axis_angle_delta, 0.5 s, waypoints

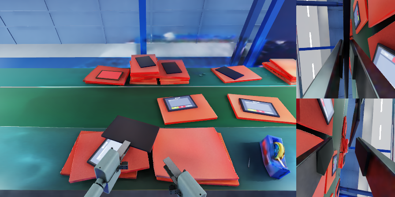R 390 -79 218, 87 48 -15, 11 10 99, 39. L 468 99 239, 91 -38 -14, -12 6 -99, 9. Base. Camera 117 1 807, 77 0 -64, 0 -100 -1

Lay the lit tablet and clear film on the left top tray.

right position: 0.3 -19.9 -0.4; rotation: 0.11 -0.09 -0.99 16.4; gripper: 3.8
left position: 2.2 -17.9 -7.4; rotation: 0.18 0.58 -0.80 13.7; gripper: 0.0
base: 0.0 0.0 -0.1
